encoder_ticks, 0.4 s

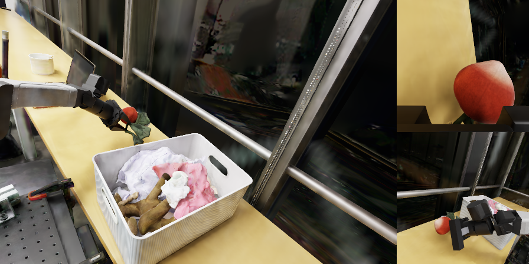R joints 35 148 130 -22 13 -64, 588 312 101, 75 24 -61, 64 -8 76, 29. Camera 281 -387 560, 62 62 -49, 77 -60 22
2442,3727,3528,1803,2198,1323,29

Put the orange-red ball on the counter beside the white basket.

2448,3771,3556,1897,2208,1292,0
